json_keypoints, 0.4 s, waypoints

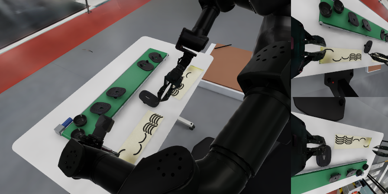R 379 -21 47, 29 46 -84, 95 -3 31, 4. L 420 357 57, 3 -50 -86, -100 -3 -2, 19. Camera 113 645 799, 33 -62 -72, -88 -47 0
{"right": {"points": [343.8, -76.2, 147.5, 367.4, -20.9, 42.9, 390.1, -21.6, 50.4]}, "left": {"points": [417.1, 417.6, 160.6, 401.2, 356.9, 56.5, 439.7, 357.9, 57.1]}}

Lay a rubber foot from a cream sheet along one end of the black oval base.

{"right": {"points": [345.5, -74.8, 137.2, 370.7, -19.7, 33.1, 389.8, -20.3, 39.3]}, "left": {"points": [422.4, 424.3, 158.8, 403.4, 365.9, 53.9, 442.4, 365.8, 54.1]}}
